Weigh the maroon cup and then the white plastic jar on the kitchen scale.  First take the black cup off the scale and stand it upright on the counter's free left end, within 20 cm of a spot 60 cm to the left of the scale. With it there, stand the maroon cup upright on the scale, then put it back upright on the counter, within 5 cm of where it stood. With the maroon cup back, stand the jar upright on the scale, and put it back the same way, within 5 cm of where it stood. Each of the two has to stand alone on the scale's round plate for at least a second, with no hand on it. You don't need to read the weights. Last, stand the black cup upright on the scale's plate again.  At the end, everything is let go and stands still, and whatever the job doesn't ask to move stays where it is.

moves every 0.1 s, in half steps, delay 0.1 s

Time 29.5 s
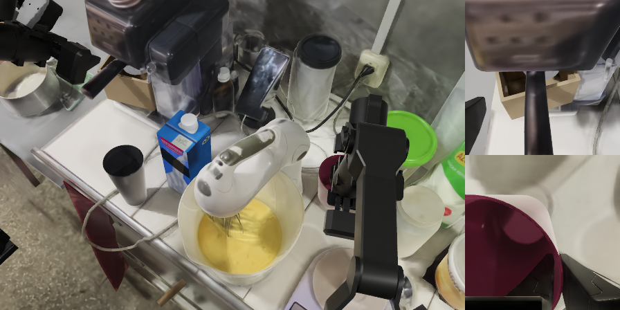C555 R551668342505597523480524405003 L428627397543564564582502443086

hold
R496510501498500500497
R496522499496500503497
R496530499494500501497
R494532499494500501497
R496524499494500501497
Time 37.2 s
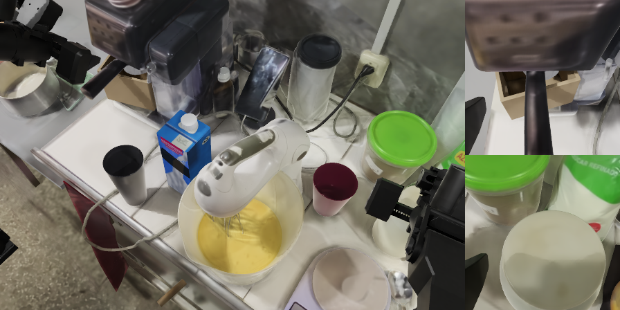C555 R584655331534567566589500454086 L428627397543564564582502443086

R509526515
R508526513
R506524513
R505514507
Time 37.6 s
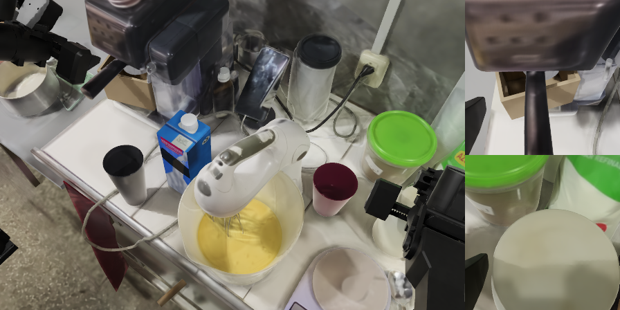C555 R586660334534567565589500454086 L428627397543564564582502443086

R500504502500500500474
R500500500500500500474
R500502500500500500485
R502502500500502500487
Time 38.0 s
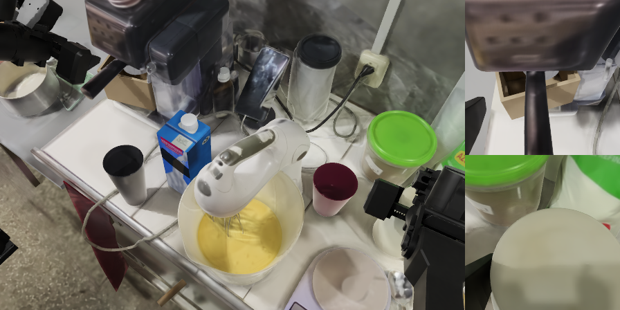C555 R586661334534567566589500454073 L428627397543564564582502443086

R502502498500502500487
R500500500500500500487
R500488500
R500476500
R500468500
R500462502
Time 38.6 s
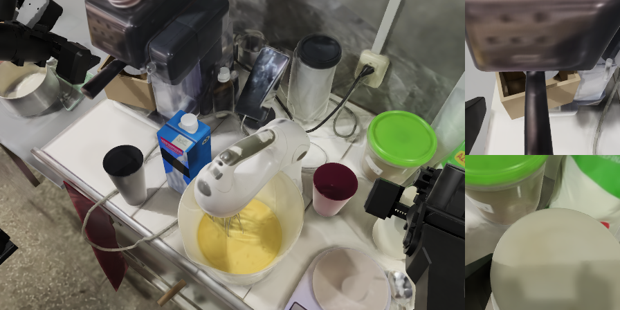C555 R586660334533569565589500454073 L428627397543564564582502443086

R500462502
R500462502
R502462502
R502464502
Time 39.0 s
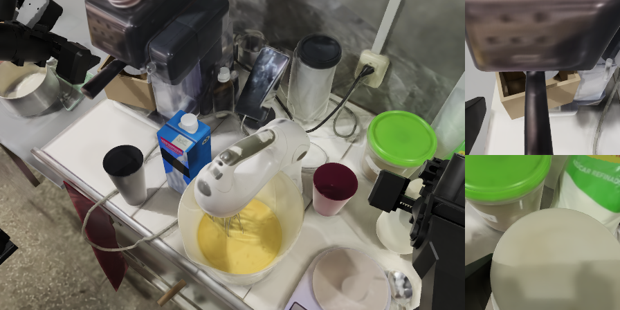C555 R586654334534569565589500454073 L428627397543564564582502443086

R500476502
R500486500
R500492502
R500492502
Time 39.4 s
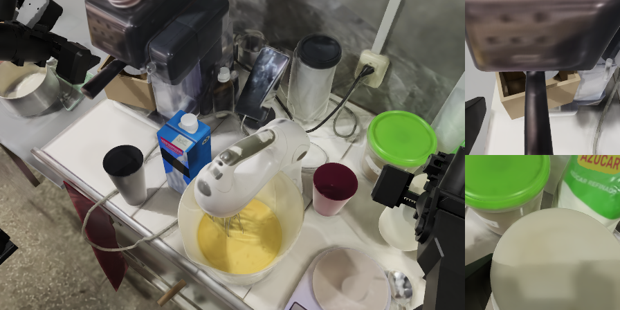C555 R586651334534568565589500454073 L428627397543564564582502443086

R500494502
R500494502
R500494500
R500496500
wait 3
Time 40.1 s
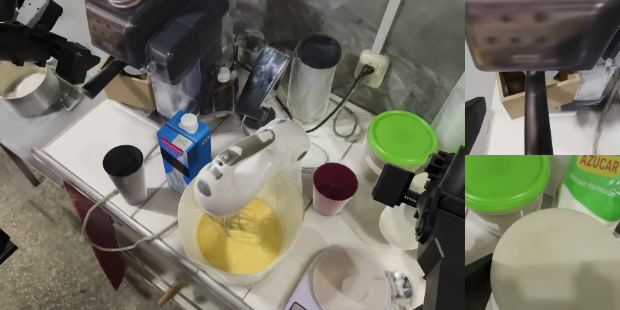C555 R586650334534568565589500454073 L428627397543564564582502443086

R491498493
R468494475500496500490
R435488452500492500490
R412492431500488500490
R403500417500486500490
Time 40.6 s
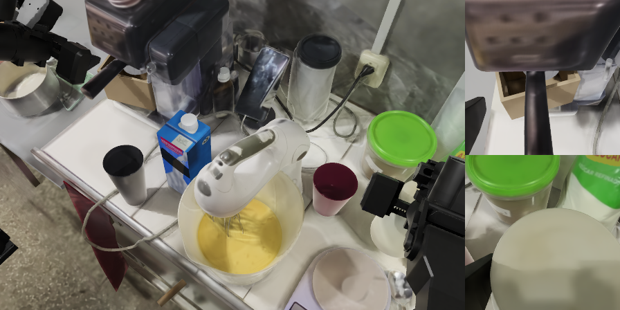C555 R578648328532568566590500457073 L428627397543564564582502443086

R404512410500486500490
R415520417500488500490
R434522432500490500490
R460518456500494500490
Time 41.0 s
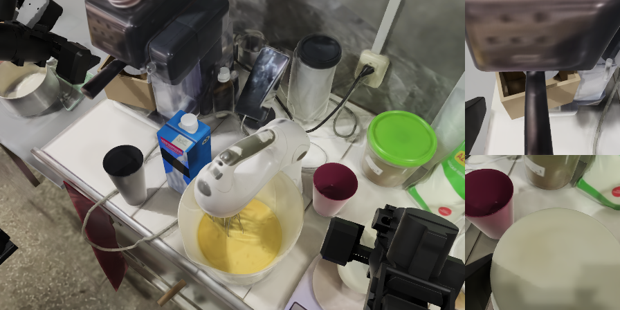C555 R560649311526567569594500465073 L428627397543564564582502443086

R483508481
R495502497
hold
hold
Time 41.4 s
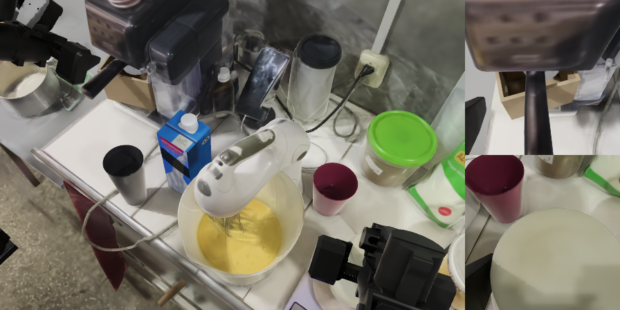C555 R556651307525567570594500467073 L428627397543564564582502443086

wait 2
R500512500
R502524498
R500526498
R500518500
R500510500
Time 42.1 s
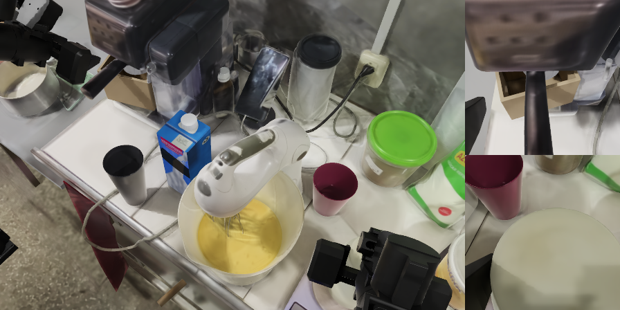C555 R556654307525567570594500467073 L428627397543564564582502443086

R500508500500500500514
R500504500500500500513
R500504500498500500511
R500504498
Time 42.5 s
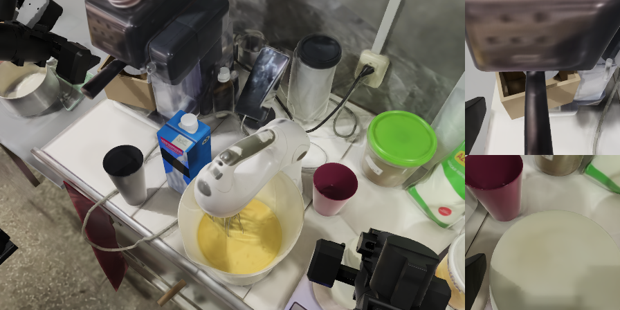C555 R556654308525566571594500467088 L428627397543564564582502443086

R500504498
R498504498
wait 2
R499492494
R498480488
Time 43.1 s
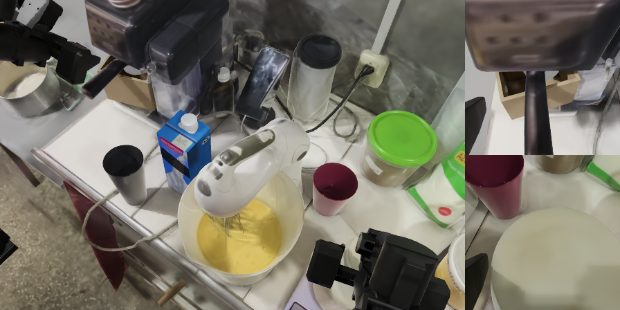C555 R556655307525567570594500467086 L428627397543564564582502443086

R495474483
R495474483
R496480488
R496480488
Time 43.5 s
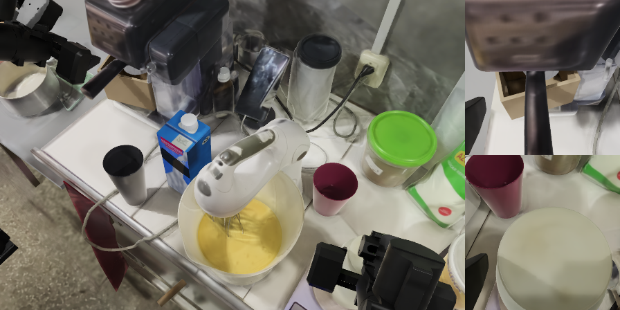C555 R555650304525567570594500466086 L428627397543564564582502443086

R496476487
R495472483
R495472483
R496480487
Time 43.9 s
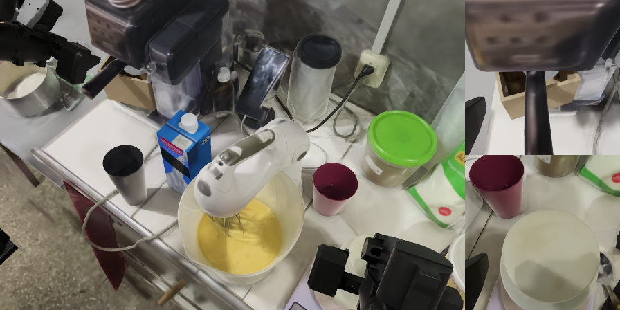C555 R554646302525567570594500466086 L428627397543564564582502443086

R497490494
R498496500
hold
hold
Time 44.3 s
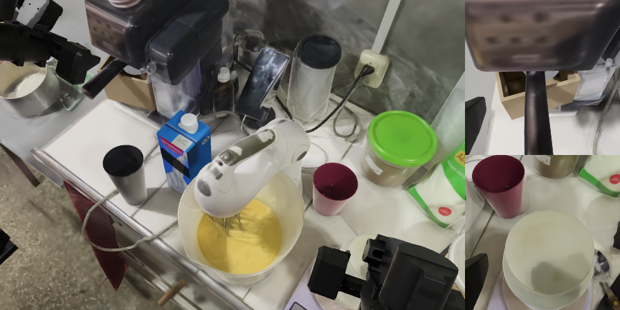C555 R554644300525567570594500466086 L428627397543564564582502443086

hold
hold
hold
hold
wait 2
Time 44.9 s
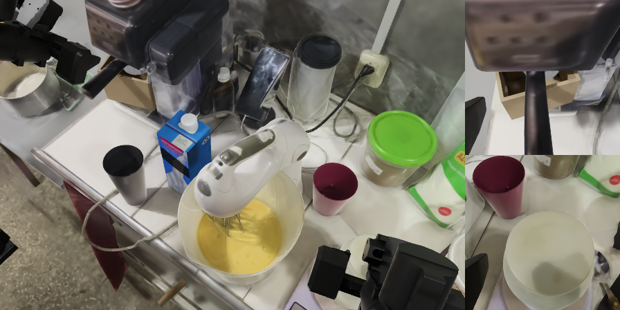C555 R554644301525567570594500466086 L428627397543564564582502443086

hold
hold
hold
hold
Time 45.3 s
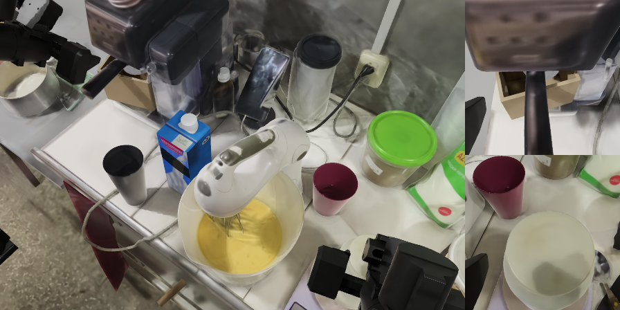C555 R554644301525567570594500467086 L428627397543564564582502443086

hold
hold
R501510506
R504520512
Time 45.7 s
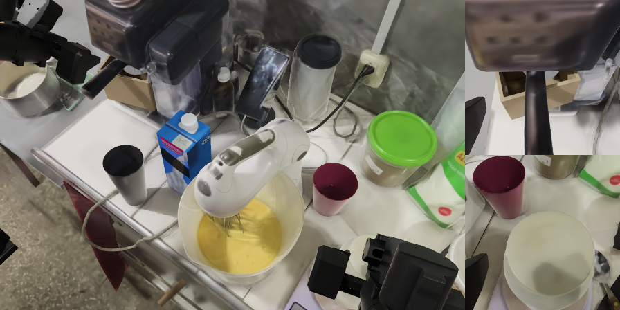C555 R554644301525567570594500467086 L428627397543564564582502443086

R505526515
R507524517
R507524517
R506520513
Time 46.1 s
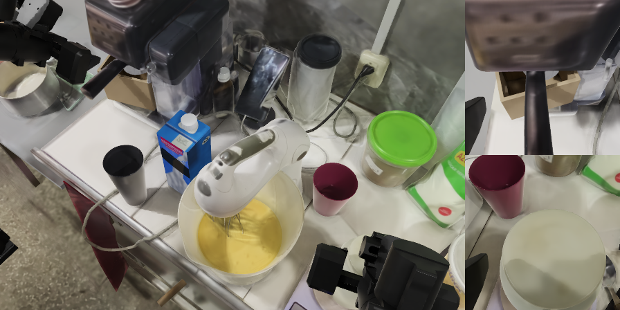C555 R555649304525567570594500467086 L428627397543564564582502443086

R506518511
R506518511
R504516512
R504514510
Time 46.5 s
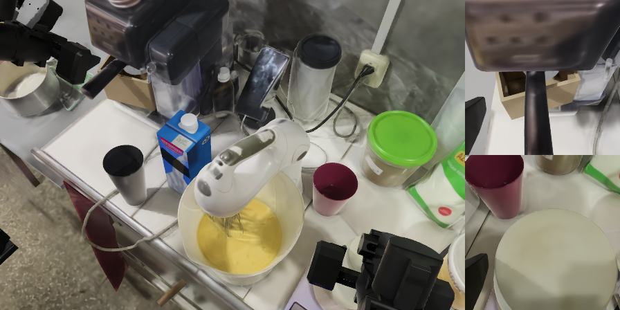C555 R556653306525567570594500467086 L428627397543564564582502443086

R503514508
R503510504
R500504502500500500474
R500500502500500500474
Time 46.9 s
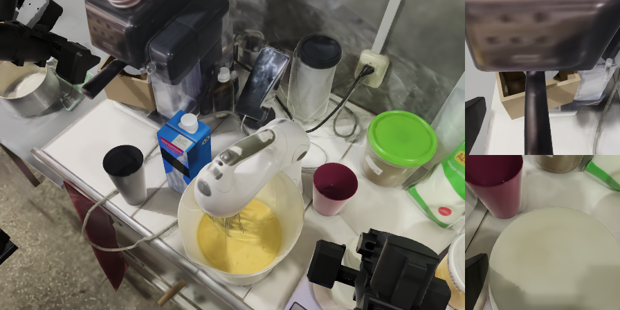C555 R556655307525567570594500467080 L428627397543564564582502443086

R500498502500500500485
R500500500500500500487
R500500500500500500487
R500500500500500500487
R500488500
R500476500
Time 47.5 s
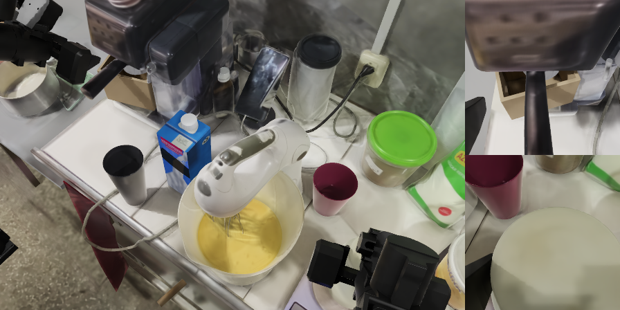C555 R556655307524567570594500467073 L428627397543564564582502443086

R500468500
R502464502
R500474500
R500486500
